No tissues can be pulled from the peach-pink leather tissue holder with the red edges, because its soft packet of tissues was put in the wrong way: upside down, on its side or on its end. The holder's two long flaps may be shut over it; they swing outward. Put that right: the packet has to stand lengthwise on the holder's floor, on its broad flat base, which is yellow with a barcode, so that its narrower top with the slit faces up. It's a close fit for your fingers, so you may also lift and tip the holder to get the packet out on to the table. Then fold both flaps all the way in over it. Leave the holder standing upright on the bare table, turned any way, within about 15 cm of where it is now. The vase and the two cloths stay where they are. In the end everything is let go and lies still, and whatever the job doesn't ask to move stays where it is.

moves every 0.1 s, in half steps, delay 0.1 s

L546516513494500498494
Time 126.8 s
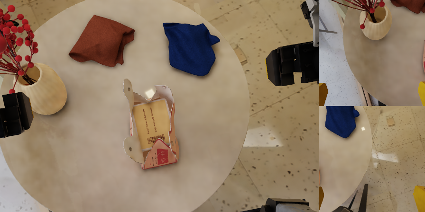C569 R565630320493588546598499518093 L428631295491589545598500518093

L592534523486498496494
L629550532481498493490
L629556532478488493493
L618558530477480495490
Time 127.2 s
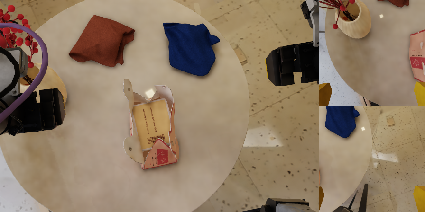C569 R565630320493588546598499518093 L448636300498592539599498510082

L618558530478478498494
L618556530478478498491
L619550533481478497493
L620542536482478498490
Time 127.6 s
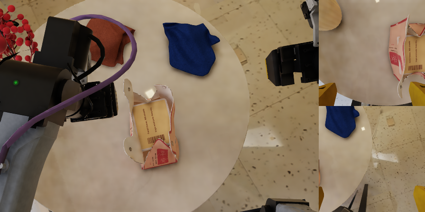C569 R565630320493588546598499518093 L471647306499597525599497513070

L622538532483480497493
L624540529481482497491
L624544524478484498494
L580528508482486498500
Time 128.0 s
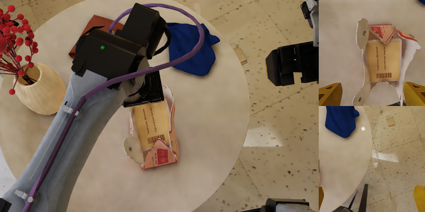C569 R565630320493588546598499518093 L493654315501598519598496517059

L536514492486488500500
L499498476489490502500
L491492480492492502500
L493494481492496502500
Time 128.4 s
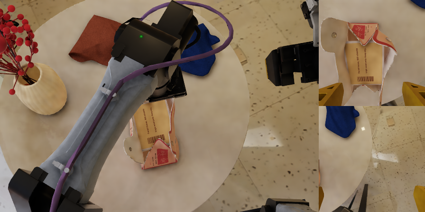C569 R565630320493588546598499518093 L499657315501599515598496520059

L492494483492496502500
L495496485494498501500
L498500489
L497502493
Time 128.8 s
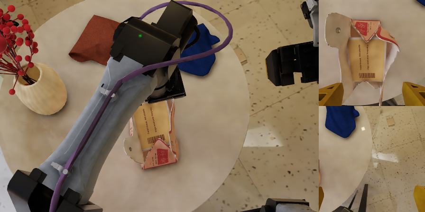C569 R565630320493588546598499518093 L498656314500599513598497522059

L498502496
hold
hold
hold
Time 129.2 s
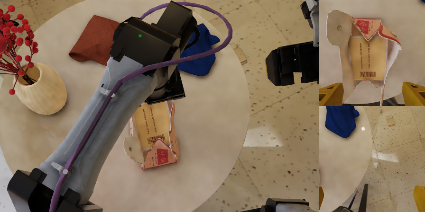C569 R565630320493588546598499518093 L498656313500599513598497522059

L498530496497502501500
L494560491496502502500
L496554495
L501546506505502496500
L506538516511502493500
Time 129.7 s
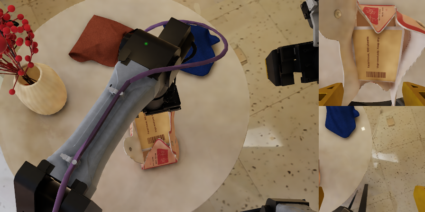C569 R565630320493588546598499518093 L496667310495600504597504522059

L506548513511502493500
L506550513511502493500
L510546518514502492500
L512540519517502492500
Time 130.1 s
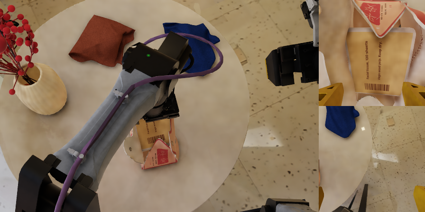C569 R565630320493588546598499518093 L495678308495600502597505522059

L512524519517502492511
L511510516514502492511
L514500511514500492530
L516500501513500494524
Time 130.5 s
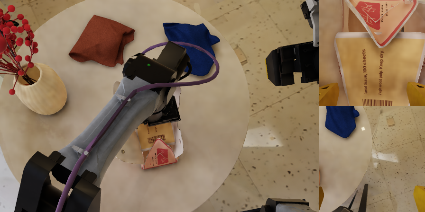C569 R565630320493588546598499518093 L496683309496600505598503522079

L518502495510500495513
L523500493510502495500
L523502493508500495500
L522502495509500494500
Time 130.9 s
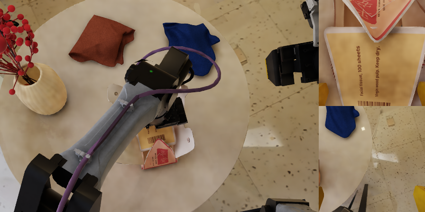C569 R565630320493588546598499518093 L497685307496600505598502522092

L509498501504500493500
L498494506498500492500
L490494508491500492500
L487494509486502491500
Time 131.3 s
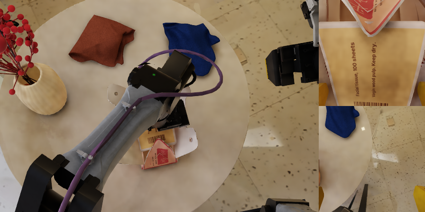C569 R565630320493588546598499518093 L498685306498600505597501523092

L489494514483502494500
L492500516482504495500
L497506512482506498500
L497506508482506498500
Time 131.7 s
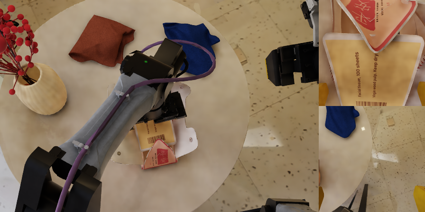C569 R565630320493588546598499518093 L497684310502600499597499524092

L496504510481506497500
L495502511482506498500
L492504505487506499500
L493504496488506500500
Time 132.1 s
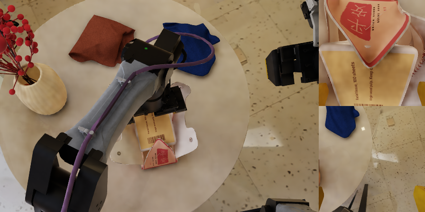C569 R565630320493588546598499518093 L497684312503600493597499524092

L495504492491506499500
L495504497493504500500
L496506500496504500500
L496506502
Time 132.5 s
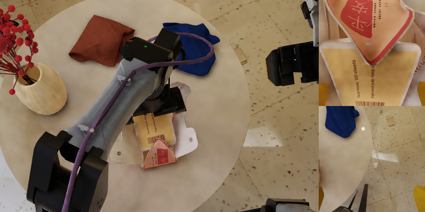C569 R565630320493588546598499518093 L497684311503600491597499523092

L496506502
L496504502
L496504502
L496502502
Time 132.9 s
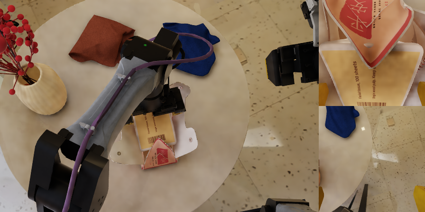C569 R565630320493588546598499518093 L497684311504599489598499522092

hold
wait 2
L501506503
L501512503499500502500
L502514501
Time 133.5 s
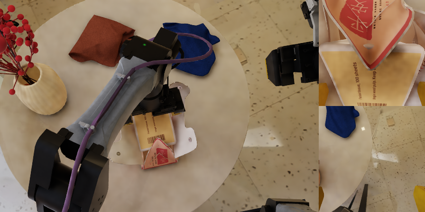C569 R565630320493588546598499518093 L496684311503599489598499522092

L502518501
L503520502498500499500
L503516502
L503520502
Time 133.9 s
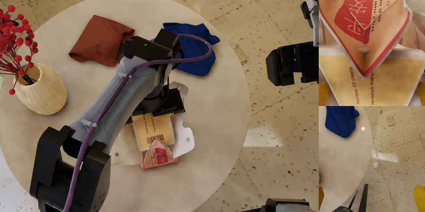C569 R565630320493588546598499518093 L496686311503599487598500521092

L505522503
L507526504
L508532503
L507530504
L508530503
L506530502
L506530502
L506530502
L500500500
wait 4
R474514496504500500492 L501500503
R449528491506500502492 L502498504
R429538486511500502495 L502494504
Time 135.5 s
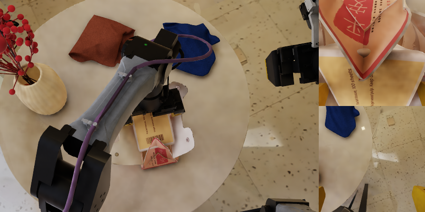C569 R562634319492589544598499520086 L496686311503599487598500521092

R445516494515504502500 L502494504
R451510499519508503491 L501494503497500501500
R447512505521510504491 L499494502
R432524499520508506495 L499494502493500500500
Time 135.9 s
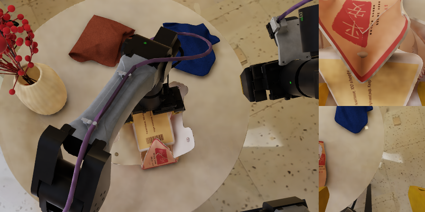C569 R551640315490588546597498523077 L497685313504599488598499522092

R448514503518510505500 L496494495491500499500
R452510505522512507492 L497494493488500500500
R447512502522514507492 L495492492487500499500
R433522493522510507495 L497492493484500499500
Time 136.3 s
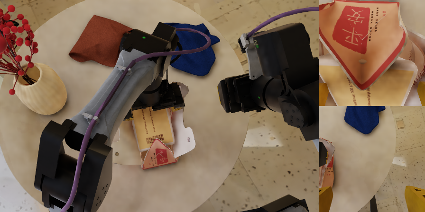C569 R541646313490586550597498524070 L497685314505599485598498522092

R452510501519512507500 L498492489487500499500
R455510500521514508492 L497494486490500501500
R452510493522514509492 L496494483492500502500
R436520481522510509500 L495494485493500503500
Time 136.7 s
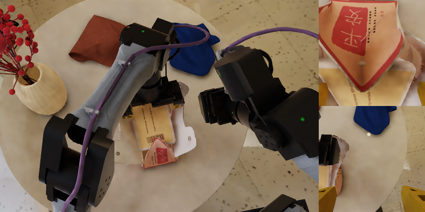C569 R531652310489584554597497524062 L497685315506598482598498522092

R454508490520510510500 L497494486493500503500
R460506489520514510493 L497496486
R456508484522514509493 L498496489
R442520468521510508500 L498498492
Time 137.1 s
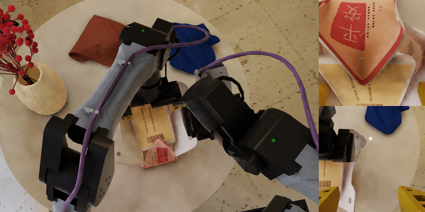C569 R523656305487580558597497525055 L496685314505598480598499522092

R459512479518512509500 L500498496
R461514483518516509492
R457518478519516507492
R445530463517510506495
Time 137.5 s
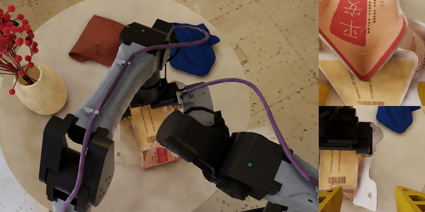C569 R514660298485576563597498525048 L496684313505598479598500522092

R459522474516512505500
R465526485516514508494
R461534487518514509495
R464534486515510507500
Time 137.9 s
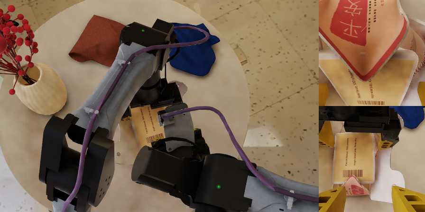C569 R507666292485573566597498525042 L496684313505598479598500522092

R471540501513510506500
R478536517512510507500
R483540520511508505500
R487526518510506504500
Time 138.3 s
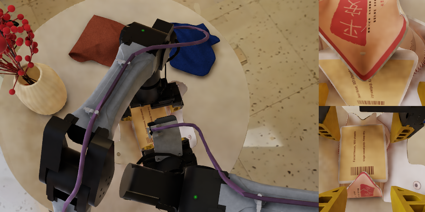C569 R502674291486572568597497523042 L496684313505598479598500522092

R490518520510506504500
R493514519508504505500
R495520518509504501500
R499520521507504500500
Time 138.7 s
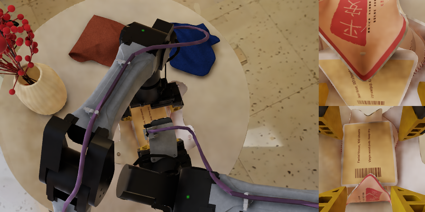C569 R500677292483571569597500523042 L496684313505598479598500522092

R501518522507504497500
R502516523507504497500
R502516520507502497500
R503518518505502496500
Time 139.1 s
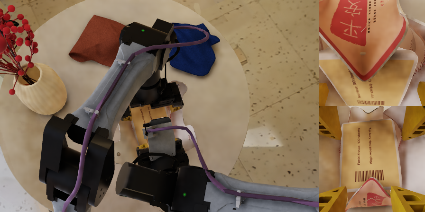C569 R499680294483570569598501522042 L496684313505598479598500522092

R505514515505502496500
R504508512505502496500
R505506510505502496500
R506506509505502496500
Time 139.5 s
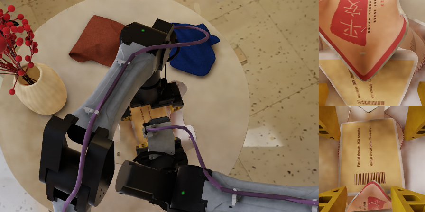C569 R499681294483570570598502522042 L496684313505598479598500522092

R508506510504502493500
R508506510504502493500
R508504510504502493500
R507500507
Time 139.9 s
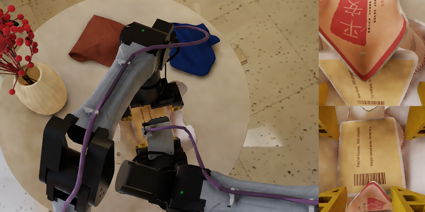C569 R499682295484570570598500522042 L496684313505598479598500522092

R504498505
R503498502
hold
hold
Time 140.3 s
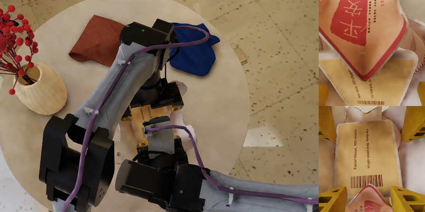C569 R500681295486569571598499521042 L496684313505598479598500522092

hold
hold
R499512502500494500500 L500500500
R495524504500490500500 L499500502501498498500
R493526503499490502500 L497498501501496498500
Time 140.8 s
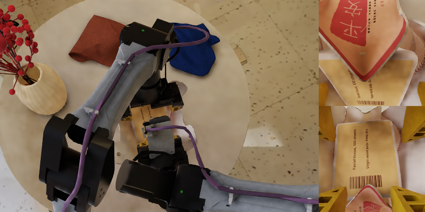C569 R501683296486569571597497522042 L496684313505598479598500522092

R486520500498490503500 L497496498500494500500
R482516495497492508500 L496496495
R485518493496494507500 L496496495
R489516488494498506500 L496496495
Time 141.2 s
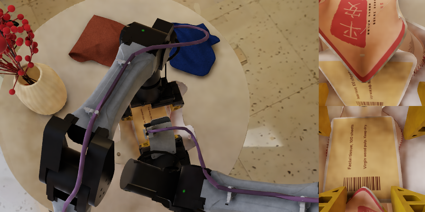C569 R500685297484567572597497525042 L496684314505598480597500524092

R494516484493500503500 L496496495
R497518479494502501500 L496496495
R499518476494504501500 L496496495
R503520473494506501500 L496498495
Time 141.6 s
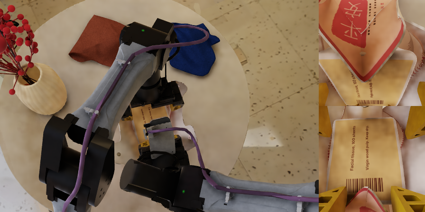C569 R500686297484566573597498523042 L496684314505598480597500524092

R506520468493506500500 L496498495
R507520471491504499500 L496498495
R506518475489502498500 L497496498
R506516480489500498500 L497496498
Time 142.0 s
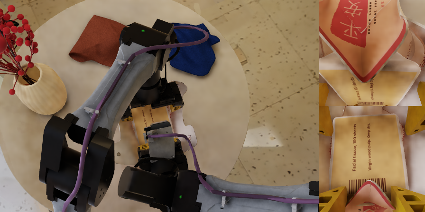C569 R500686295485565574598500520042 L496685313505598479597500524092

R505516482490500496500 L497494498
R505516482490498496500 L497494498
R505516482490498496500 L497494498
R505516482490498496500 L497494498
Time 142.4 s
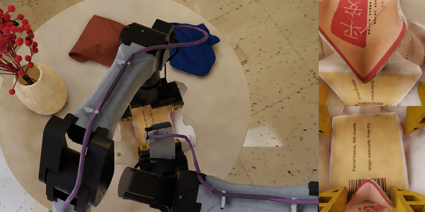C569 R500686295485566574598500520042 L496685313506598479597499524092

R505514484492498495500 L497496498
R505514489493498496500 L497496498
R504512490493498496500
R504510493495498497500
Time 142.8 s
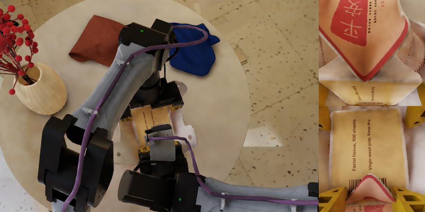C569 R500687294485566574598500520042 L496684313506598479597499524092

R503510495495498497500
R503510495495504497500 L500502500502502501500
R503508495495508497500 L503506499502504501500
R506508494495512497500 L504512500502506501500
R505508496497514498500 L506514502502508501500
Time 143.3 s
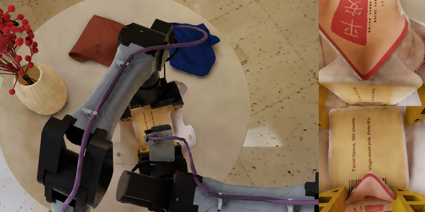C569 R500687293487567573599500517042 L496684313506598480597499524092

R505508496497510498500 L509518501502508501500
R504506498 L511522502503510502500
R503506499 L511520502504510500495
R503506499 L510520504502510501495
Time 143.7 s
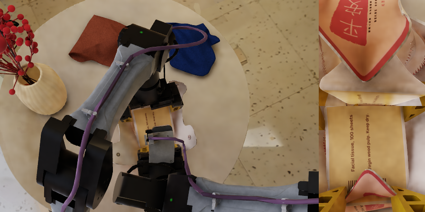C569 R500687293490568572599501512042 L496685313506598480597499524090

R502506501 L507520504502508501492
R502506501 L508520505502508501492
R502506501 L510520504502508501492
R502506501 L510516506502510501492
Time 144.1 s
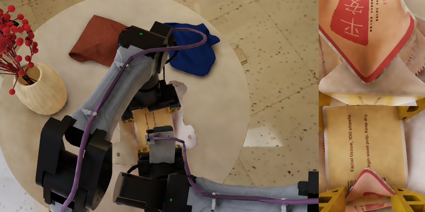C569 R500687293491568572599501512042 L496685312506598480597499524079

R502506501 L510516506502508501492
R502504501 L510514506503508502492
R502504501500496496500 L509514508502508501492
R500506500500496496500 L509514508502508501495
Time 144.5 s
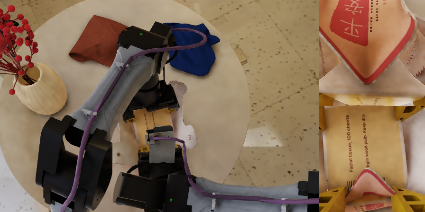C569 R500688293491568572599501511042 L496685312506598480597499524075

R502506501 L507514507502506501506
R502506501 L506514509
R502504501 L505514508
R502504501 L505512508
